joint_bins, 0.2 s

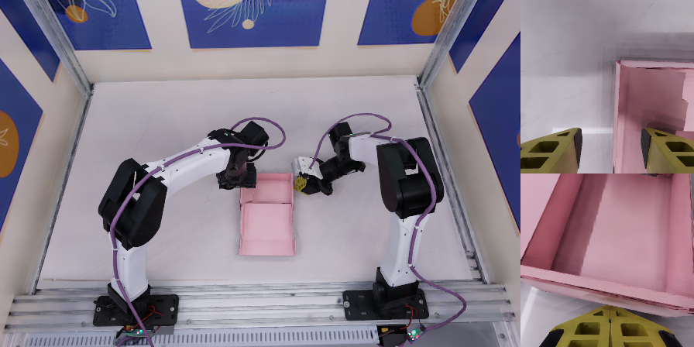R joints 11 116 67 -39 -49 -86, 322 -114 25, -12 75 -65, 99 15 -1, 0. L joints -41 112 85 -52 -7 -39, 321 55 66, 21 -1 -98, -1 -100 1, 43. Camera -178 -5 964, 51 0 -86, -2 -100 -1

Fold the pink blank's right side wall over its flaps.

128 128 128 128 128 128 0 128 130 125 132 128 128 118
